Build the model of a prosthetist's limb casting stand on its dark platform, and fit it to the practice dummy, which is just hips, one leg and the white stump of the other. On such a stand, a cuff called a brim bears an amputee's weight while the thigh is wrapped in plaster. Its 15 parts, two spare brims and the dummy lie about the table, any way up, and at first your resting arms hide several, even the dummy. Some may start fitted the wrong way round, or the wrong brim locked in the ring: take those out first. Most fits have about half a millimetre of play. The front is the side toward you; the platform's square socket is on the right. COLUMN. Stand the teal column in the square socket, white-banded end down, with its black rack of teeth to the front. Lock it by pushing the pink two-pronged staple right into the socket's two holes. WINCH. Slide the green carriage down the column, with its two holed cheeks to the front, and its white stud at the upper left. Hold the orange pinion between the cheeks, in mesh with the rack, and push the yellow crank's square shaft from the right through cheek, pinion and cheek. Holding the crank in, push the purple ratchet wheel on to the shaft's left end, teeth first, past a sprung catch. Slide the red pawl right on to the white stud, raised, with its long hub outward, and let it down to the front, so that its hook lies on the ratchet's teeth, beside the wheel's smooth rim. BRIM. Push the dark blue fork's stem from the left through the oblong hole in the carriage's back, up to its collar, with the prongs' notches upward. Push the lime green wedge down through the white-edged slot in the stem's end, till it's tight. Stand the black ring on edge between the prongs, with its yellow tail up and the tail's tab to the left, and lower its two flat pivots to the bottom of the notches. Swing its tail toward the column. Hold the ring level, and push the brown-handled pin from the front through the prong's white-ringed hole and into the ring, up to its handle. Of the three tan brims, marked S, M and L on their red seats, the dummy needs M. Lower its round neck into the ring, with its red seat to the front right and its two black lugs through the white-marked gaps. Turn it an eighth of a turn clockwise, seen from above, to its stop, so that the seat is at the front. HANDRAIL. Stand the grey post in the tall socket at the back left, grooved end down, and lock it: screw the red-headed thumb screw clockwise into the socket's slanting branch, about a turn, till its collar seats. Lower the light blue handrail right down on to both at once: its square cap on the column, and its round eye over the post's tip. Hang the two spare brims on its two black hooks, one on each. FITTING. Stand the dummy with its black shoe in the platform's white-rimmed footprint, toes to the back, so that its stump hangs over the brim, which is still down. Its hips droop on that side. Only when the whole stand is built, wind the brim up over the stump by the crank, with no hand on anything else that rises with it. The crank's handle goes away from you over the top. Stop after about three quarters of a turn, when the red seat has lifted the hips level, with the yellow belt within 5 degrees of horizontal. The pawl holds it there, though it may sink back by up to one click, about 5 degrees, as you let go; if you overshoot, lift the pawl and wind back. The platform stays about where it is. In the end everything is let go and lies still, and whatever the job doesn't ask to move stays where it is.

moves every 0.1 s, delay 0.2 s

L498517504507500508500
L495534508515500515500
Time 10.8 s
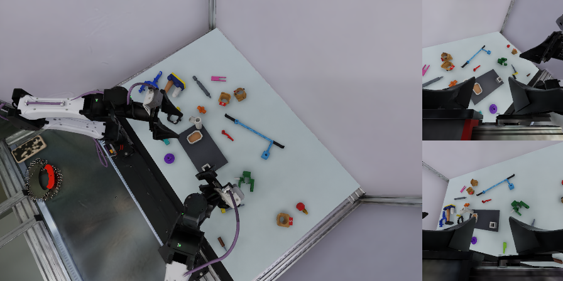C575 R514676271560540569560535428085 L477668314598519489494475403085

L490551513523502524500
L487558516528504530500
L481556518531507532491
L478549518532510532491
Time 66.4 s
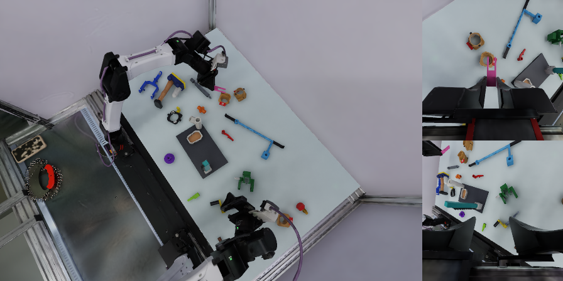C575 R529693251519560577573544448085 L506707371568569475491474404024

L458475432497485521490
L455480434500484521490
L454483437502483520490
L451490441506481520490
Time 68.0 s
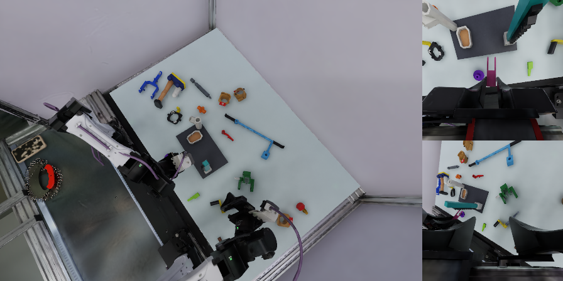C575 R529693251519560577573544448085 L468713281554577534543509410024

L528537471502488470490
L530525497502488479490
L532512513503489486490
L530497518502492490490
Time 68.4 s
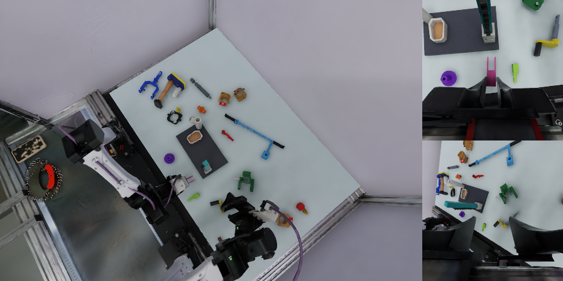C575 R529693251519560577573544448085 L472730267568561541550503413024

L528490521502493491490
L521491516503496493490
L513492510504498495490
L508493507505499496490
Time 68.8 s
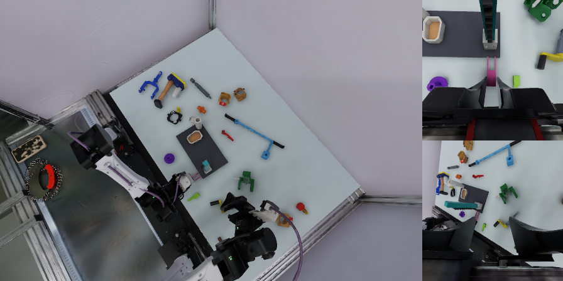C575 R529693251519560577573544448085 L479733270568557545557498418024

L506493508505499496490
L506493508505499496490
L506493508505499496490
L505494507505499497490
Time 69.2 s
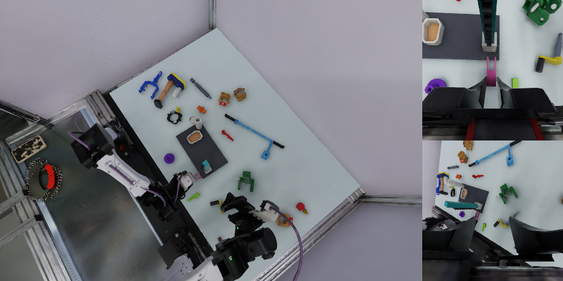C575 R529693251519560577573544448085 L480733270569557545557497418024

L504495506504499498490
L503497504
L502499502
hold
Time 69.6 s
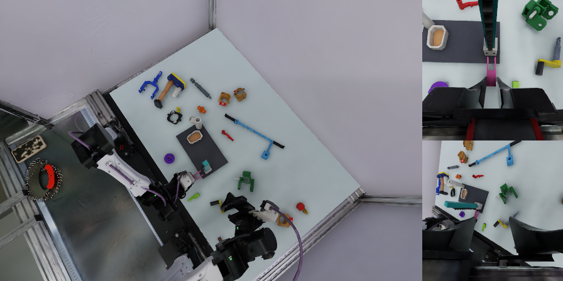C575 R529693251519560577573544448085 L481731272570553548557499418024

hold
L500501498
L500501498
hold
L500500498
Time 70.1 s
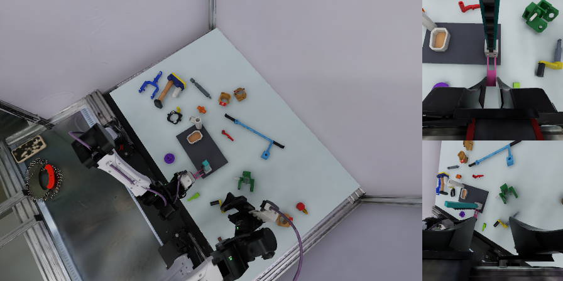C575 R529693251519560577573544448085 L481731273570552549557500418024

L500499498
L500499498
L500499498
L500499498
L500499498
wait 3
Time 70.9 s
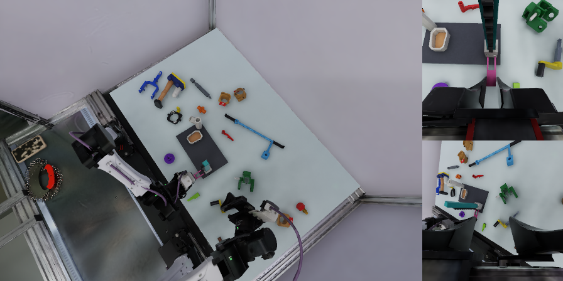C575 R529693251519560577573544448085 L482731272570552549557500418024

hold
L500500501499501499490
L499499502499503498490
L501499502499503498490
L501499504
L503495503
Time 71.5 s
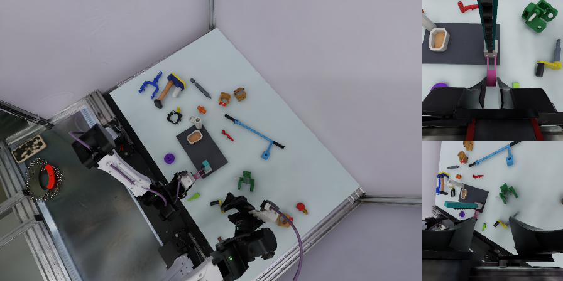C575 R529693251519560577573544448085 L482732273571552548557500418024

L504494504
L503495505
L503495506
L502495505
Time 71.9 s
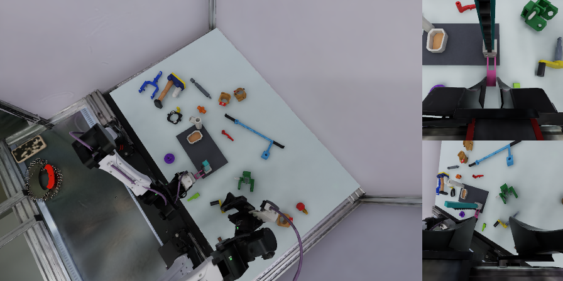C575 R529693251519560577573544448085 L482732273571551548555500417024

L501495504
L501495504
L501495504
L501495504
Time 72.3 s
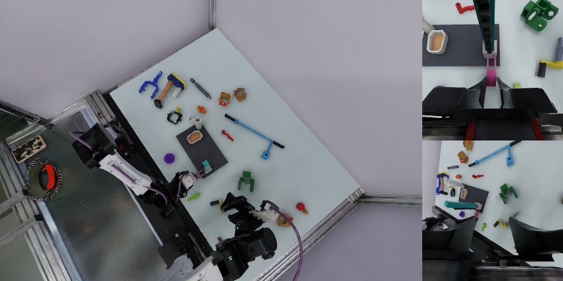C575 R529693251519560577573544448085 L483732273572551548555501416024

L501495504
L501495503
L501495503
L501496503
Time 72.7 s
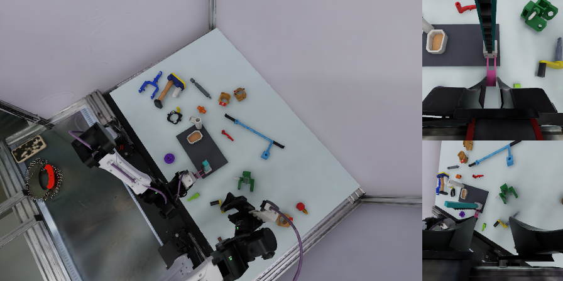C575 R529693251519560577573544448085 L482732273572552547555499416024

L502497502
L502497502
L502497501
L502498501
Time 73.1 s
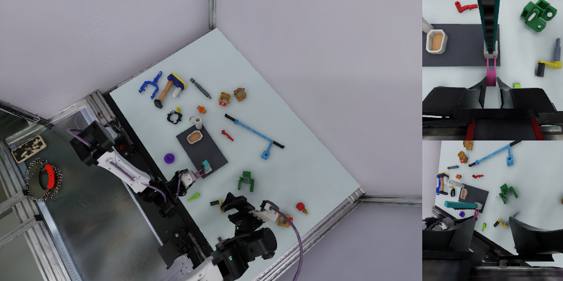C575 R529693251519560577573544448085 L482732273572552546554498416024

L502498501
L502498501
L501498501
L502498501
L501498501
L501498501
L501498501
L501498501
L501498501
L501498501
L501498501
L501498501
L502496503501499498490
L503494506502498497490
L504493505502498496490
L505492505502498496490
L504493507503498496490
L503493508503498497490
L504491506502498496490
L506490505502498495490
L504491507503497495490
L503492510504497496490
L504491509503497496490
L504490507503497495490
L504493506502498496490
L503495505502498497490
L502496504501499498490
L501498502501500499490
L501498503
L501498502
L502498503
L502498503
L502498503
L501498503
L501498503
L502498503
L500499500
L498499498500500500490
L497500497
L495498498
L494496497501500499490
L494496498
L494496498
L494499495
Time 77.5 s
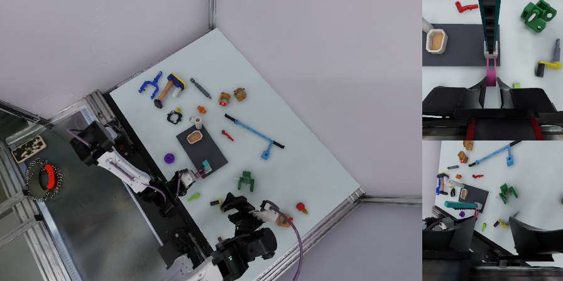C575 R529693251519560577573544448085 L482731274572551546555498417024

L493499495
L494499495
L494499495
L494499496
L495499496
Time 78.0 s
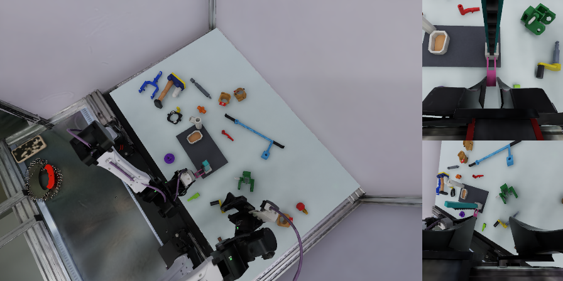C575 R529693251519560577573544448085 L482731274572551547556498417024

L497500496
L498504495
L499506495498501502490
L499506495498501502490
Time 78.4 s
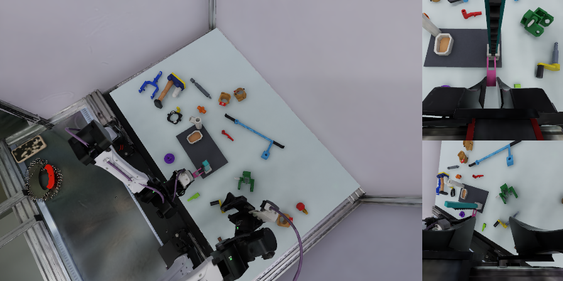C575 R529693251519560577573544448085 L481729275573549548556499417024

L499506495
L499506496
L499506497
L499507497
L499506498
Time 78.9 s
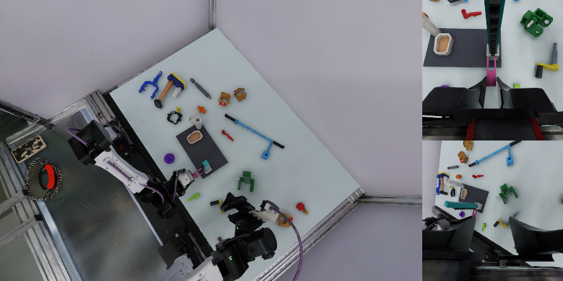C575 R529693251519560577573544448085 L482729274573549548556498417024

L499505499
L499504500
L500504500
L500503500
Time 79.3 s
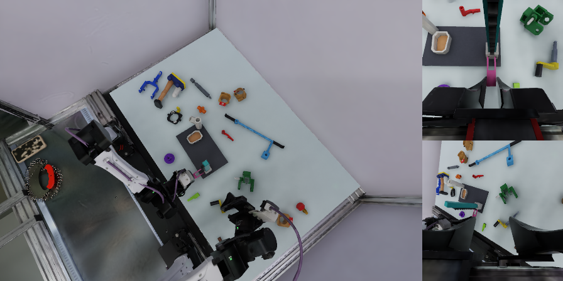C575 R529693251519560577573544448085 L481729274572550547555498417024

L500503500
L500502500
hold
hold
